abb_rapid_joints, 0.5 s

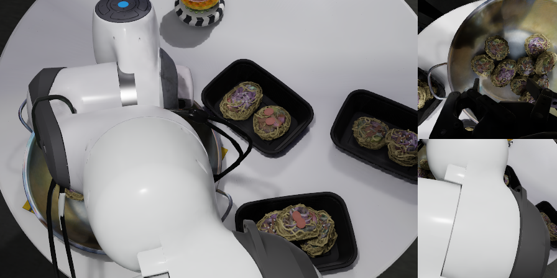R joints -10 32 -7 -101 9 125 50, 604 -166 129, -11 10 -99, 95 31 -7, 88. Camera 141 -13 1105, 40 -25 -88, -53 -85 0
MoveAbsJ [-10.3,31.8,-7.0,-101.2,9.2,125.0,50.5], vmax, fine, tool0;
g_MoveTo 87.9;

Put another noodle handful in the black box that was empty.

MoveAbsJ [-10.7,35.8,-4.5,-100.5,11.0,123.2,47.5], vmax, fine, tool0;
g_MoveTo 87.6;
